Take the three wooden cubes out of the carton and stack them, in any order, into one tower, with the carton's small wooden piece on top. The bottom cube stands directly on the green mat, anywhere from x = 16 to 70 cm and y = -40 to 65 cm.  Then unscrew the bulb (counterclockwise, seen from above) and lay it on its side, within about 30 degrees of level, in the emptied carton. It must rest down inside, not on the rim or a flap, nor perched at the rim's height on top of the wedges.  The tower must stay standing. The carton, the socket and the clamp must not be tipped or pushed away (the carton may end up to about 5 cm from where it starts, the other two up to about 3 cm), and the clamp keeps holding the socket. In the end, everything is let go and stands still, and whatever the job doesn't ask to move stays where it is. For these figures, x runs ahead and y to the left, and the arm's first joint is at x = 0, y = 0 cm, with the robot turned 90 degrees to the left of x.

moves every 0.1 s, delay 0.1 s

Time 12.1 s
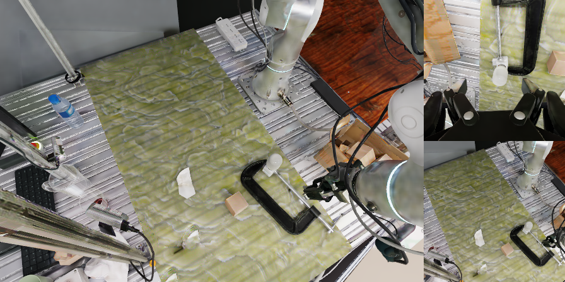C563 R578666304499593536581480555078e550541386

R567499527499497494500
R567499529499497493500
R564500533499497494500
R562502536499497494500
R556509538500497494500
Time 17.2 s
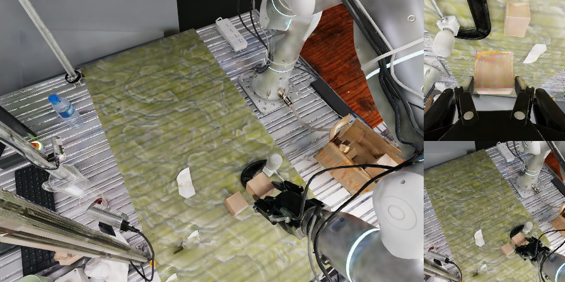C563 R535673297469576556584494554059e553560360

R477554500506501508490
R489550499505501506490
R494536496502500504490
R496525494
R497511497
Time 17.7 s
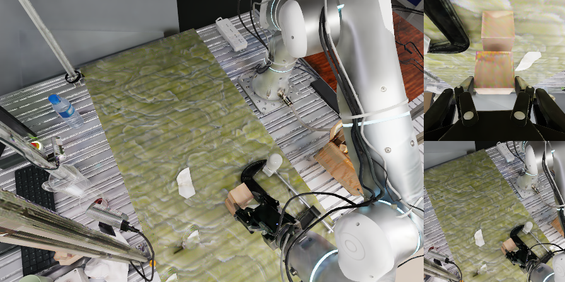C563 R527694297462569562585499553059e554573349

R498503498
R498500498
R498499498
R498499498
R498499499
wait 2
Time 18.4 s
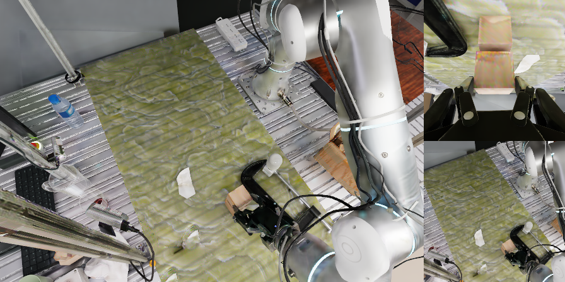C563 R526696296461569562585500553059e554575348

hold
R500503500
R500506500500500498490
R500508500
R500508501
R501506501
R501504500
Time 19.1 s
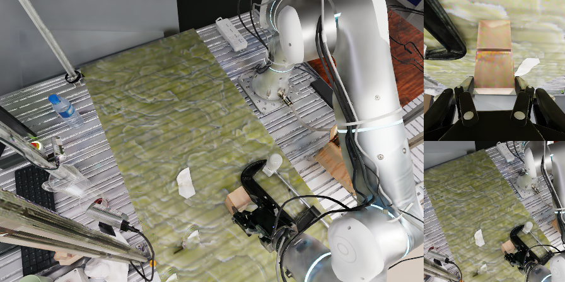C563 R526698296462569561585499553059e554576348

R501502500500500500522
R500501500500500500522
R501499500500500500522
R501498499500500500518
R501494496
